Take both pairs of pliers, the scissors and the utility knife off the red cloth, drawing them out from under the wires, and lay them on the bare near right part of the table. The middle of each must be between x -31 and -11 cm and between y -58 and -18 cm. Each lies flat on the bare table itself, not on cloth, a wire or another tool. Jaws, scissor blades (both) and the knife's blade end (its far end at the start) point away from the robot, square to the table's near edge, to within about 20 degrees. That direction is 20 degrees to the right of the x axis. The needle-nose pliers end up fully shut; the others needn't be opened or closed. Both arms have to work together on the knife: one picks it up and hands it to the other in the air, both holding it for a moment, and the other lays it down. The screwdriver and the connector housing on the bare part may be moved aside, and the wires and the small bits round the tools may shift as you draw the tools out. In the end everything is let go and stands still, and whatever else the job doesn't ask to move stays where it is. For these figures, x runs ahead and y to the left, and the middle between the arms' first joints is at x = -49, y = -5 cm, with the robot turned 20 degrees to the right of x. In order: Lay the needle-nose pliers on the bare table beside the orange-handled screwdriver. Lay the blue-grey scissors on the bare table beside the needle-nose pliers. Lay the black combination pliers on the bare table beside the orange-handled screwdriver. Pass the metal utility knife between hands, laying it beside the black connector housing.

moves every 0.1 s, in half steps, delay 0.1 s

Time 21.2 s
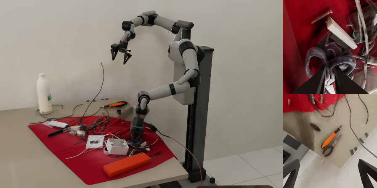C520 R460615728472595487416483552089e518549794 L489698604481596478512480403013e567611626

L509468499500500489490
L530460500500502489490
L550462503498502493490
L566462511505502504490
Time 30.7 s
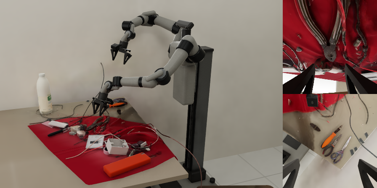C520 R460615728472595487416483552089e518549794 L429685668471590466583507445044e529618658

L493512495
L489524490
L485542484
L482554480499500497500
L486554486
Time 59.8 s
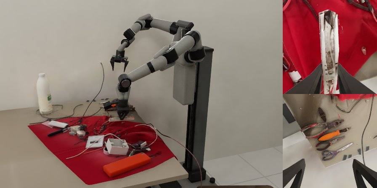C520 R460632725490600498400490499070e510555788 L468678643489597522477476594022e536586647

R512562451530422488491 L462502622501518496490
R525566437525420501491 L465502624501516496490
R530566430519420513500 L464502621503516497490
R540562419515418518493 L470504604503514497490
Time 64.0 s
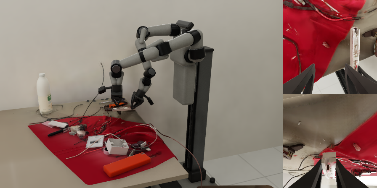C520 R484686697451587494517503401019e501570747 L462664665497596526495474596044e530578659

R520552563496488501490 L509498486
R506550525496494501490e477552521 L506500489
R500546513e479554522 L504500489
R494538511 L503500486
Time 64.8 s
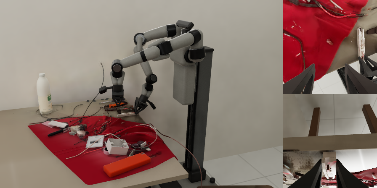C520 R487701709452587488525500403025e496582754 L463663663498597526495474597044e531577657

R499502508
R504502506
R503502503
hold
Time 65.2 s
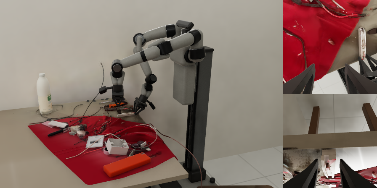C520 R487700709452587488525500403032e496583756 L463663662498597525495475597044e531577657

hold
hold
hold
hold
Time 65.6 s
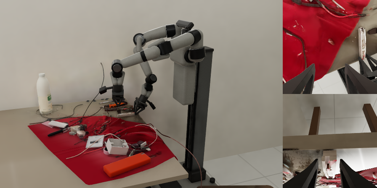C520 R487701709452587488524500403032e496582757 L463663662498597525495475597044e531577657

hold
R500478500
R500456500
R492418499
R485396501e526412546
R484410503e523430547
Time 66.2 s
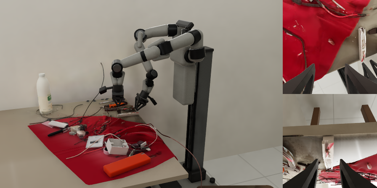C520 R489693709453588488525500403032e497576758 L463663662498597525495475597044e531577657

R483436505
R490468503
R496488501
R495498502
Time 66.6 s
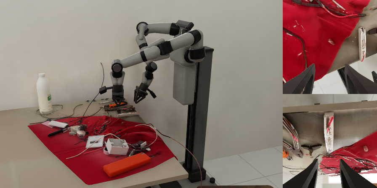C520 R488680709452587488525500403032e501565765 L463663662498597525495475597044e531577657

R497498503
R497498503
R496498501
hold
hold
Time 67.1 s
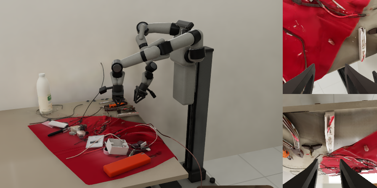C520 R487680709452587488525500403032e501565765 L463663662498597525495475597044e531577657

hold
hold
hold
hold
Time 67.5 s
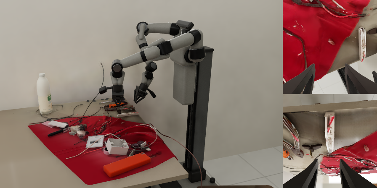C520 R488680709452587488525500403032e501565765 L463663662498597525495475597044e531577657

hold
hold
hold
hold
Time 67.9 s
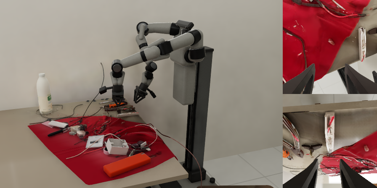C520 R488680709452587488525500403032e501565765 L463663662498597525495475597044e531577657

hold
hold
hold
hold
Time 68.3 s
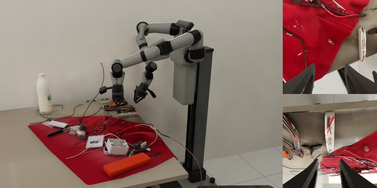C520 R488680709452587488525500403032e501565765 L463663662498597525495475597044e531577657

done
